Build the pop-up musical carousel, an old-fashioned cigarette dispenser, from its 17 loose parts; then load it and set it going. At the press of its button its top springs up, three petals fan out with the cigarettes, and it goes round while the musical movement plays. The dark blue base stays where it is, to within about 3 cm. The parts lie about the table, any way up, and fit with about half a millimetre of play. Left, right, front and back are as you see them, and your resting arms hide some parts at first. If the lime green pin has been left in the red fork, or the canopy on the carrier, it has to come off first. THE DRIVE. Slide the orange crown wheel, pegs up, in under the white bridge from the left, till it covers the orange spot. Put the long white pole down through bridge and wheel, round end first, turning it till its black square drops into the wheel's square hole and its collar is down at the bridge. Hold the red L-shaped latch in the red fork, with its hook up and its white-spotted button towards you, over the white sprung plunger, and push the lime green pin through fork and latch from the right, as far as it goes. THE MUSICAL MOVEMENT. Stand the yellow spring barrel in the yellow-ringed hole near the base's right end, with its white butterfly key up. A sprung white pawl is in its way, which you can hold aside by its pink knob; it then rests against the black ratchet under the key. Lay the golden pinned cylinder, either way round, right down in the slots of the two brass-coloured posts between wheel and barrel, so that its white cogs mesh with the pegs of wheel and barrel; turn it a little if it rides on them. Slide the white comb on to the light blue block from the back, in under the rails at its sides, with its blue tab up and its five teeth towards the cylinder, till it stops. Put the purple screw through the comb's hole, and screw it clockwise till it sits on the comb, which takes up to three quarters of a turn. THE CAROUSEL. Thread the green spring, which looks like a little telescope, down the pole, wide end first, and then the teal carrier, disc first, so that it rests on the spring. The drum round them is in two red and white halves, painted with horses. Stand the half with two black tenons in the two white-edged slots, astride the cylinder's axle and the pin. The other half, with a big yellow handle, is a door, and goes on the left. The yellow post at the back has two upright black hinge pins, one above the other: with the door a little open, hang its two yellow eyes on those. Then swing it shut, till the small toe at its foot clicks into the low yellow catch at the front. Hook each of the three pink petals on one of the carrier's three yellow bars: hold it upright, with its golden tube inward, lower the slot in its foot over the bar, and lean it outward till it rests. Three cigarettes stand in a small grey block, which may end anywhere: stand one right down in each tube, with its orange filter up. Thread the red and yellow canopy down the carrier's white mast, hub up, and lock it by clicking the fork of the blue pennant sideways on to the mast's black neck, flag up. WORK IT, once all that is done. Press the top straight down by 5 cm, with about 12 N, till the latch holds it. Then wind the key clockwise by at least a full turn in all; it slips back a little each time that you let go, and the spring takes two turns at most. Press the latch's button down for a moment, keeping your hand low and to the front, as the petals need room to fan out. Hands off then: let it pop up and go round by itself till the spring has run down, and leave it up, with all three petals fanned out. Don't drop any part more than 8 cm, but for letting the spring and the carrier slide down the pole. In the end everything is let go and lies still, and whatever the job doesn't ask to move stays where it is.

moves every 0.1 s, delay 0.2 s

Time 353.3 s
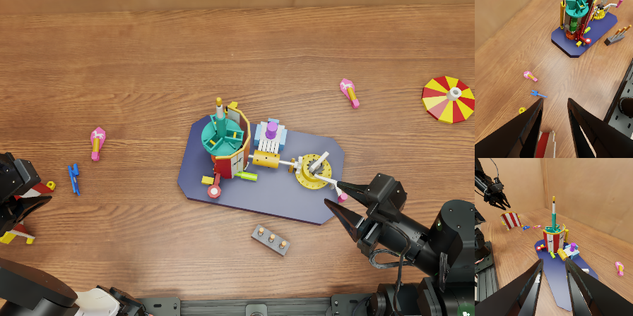C571 R540657289428530563565496576033 L414669292549576542556509418036

L459511474492491500500
L461513472492491499500
L463514470492491499500
L464515468492492498500
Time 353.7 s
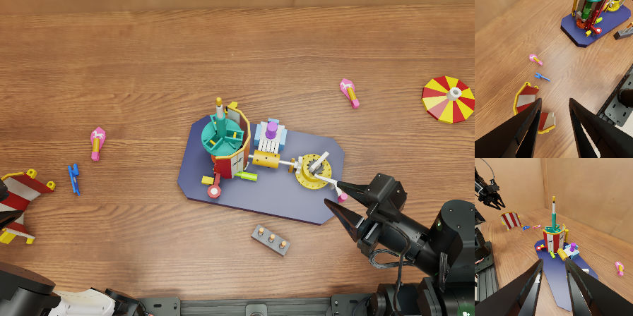C571 R540657289428530563565496576033 L401671285543579544567505426040

L468521468491493497500
L472526467491494496500
L475529468492494496500
L477535481494499501500
